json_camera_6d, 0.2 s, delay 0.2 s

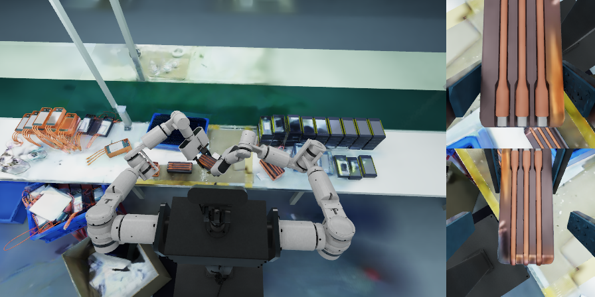R -45 86 1284, -41 20 89, 56 -71 42, 94. L -93 70 1341, 39 70 60, -58 69 -42, 67. Camera 1349, 0 -51 -86
{"right": {"position": [-0.045, 0.086, 1.284], "rotation": [-0.719, -0.671, -0.181, 0.559, -0.713, 0.424], "gripper": 0.094}, "left": {"position": [-0.093, 0.070, 1.341], "rotation": [0.712, 0.182, -0.678, -0.581, 0.695, -0.424], "gripper": 0.067}}

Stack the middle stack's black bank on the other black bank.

{"right": {"position": [-0.043, 0.083, 1.282], "rotation": [-0.716, -0.675, -0.177, 0.565, -0.710, 0.422], "gripper": 0.094}, "left": {"position": [-0.102, 0.071, 1.347], "rotation": [0.723, 0.153, -0.673, -0.554, 0.710, -0.434], "gripper": 0.027}}
